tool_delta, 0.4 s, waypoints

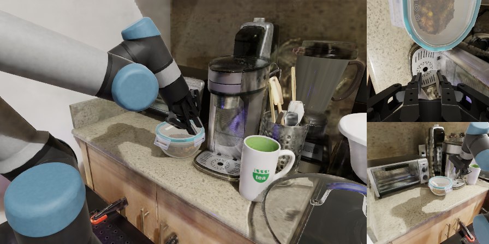R 35 270 587, 46 87 16, 53 -41 74, 25. Camera 415, 1 40 92, 100 -1 0

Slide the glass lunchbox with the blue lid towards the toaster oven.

R500498509499501492499
